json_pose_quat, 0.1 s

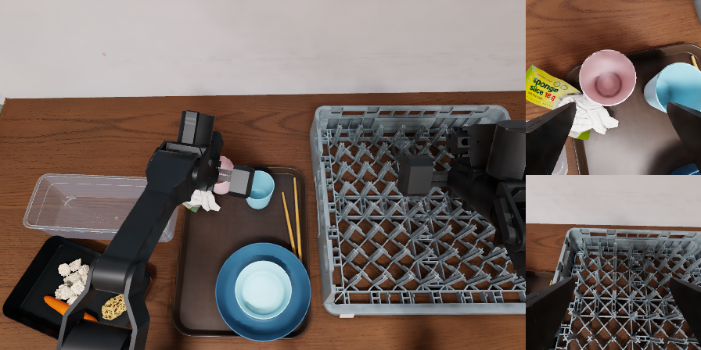R 353 -256 308, 76 -2 -65, -2 -100 1, 86. L 421 147 144, 42 -15 -89, -27 -96 3, 85. Camera 61 57 837, 46 -2 -89, -4 -100 0
{"right": {"position": [0.353, -0.256, 0.308], "rotation": [0.009, 0.907, -0.005, 0.420], "gripper": 0.086}, "left": {"position": [0.421, 0.147, 0.144], "rotation": [0.045, 0.965, -0.129, 0.226], "gripper": 0.085}}

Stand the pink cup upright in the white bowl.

{"right": {"rotation": [0.010, 0.907, -0.005, 0.421]}, "left": {"position": [0.448, 0.152, 0.132], "rotation": [0.026, 0.970, -0.107, 0.218], "gripper": 0.086}}
